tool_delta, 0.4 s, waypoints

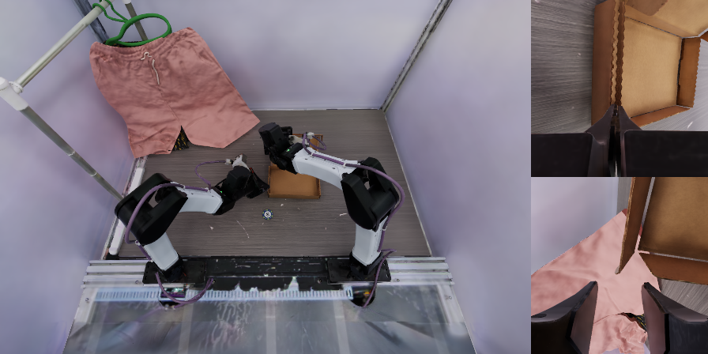R 2 689 574, 2 49 87, 7 87 -50, 39. L -9 808 423, 52 55 66, 71 -70 2, 0. Camera 855, -1 87 49, 100 1 0

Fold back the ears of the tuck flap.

R500503514500501500501 L500500500
